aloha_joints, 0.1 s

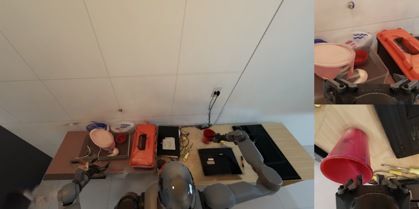R joints 9 11 -54 69 -135 -2 64, 510 -452 130, 37 57 -74, -88 46 -9, 32. L joints 130 -52 -111 -121 -52 34 51, 302 461 273, 78 -30 -55, -36 -93 0, 103. Camera -75 68 1272, 68 -3 -73, -5 -100 -1
[2.260, -0.907, -1.933, -2.114, -0.914, 0.591, 0.897, 1.00, 0.161, 0.198, -0.936, 1.203, -2.359, -0.033, 1.114, 0.31]

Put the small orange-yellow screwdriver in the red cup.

[2.260, -0.907, -1.933, -2.114, -0.914, 0.591, 0.897, 1.00, 0.182, 0.179, -0.927, 1.217, -2.372, -0.013, 1.138, 0.39]
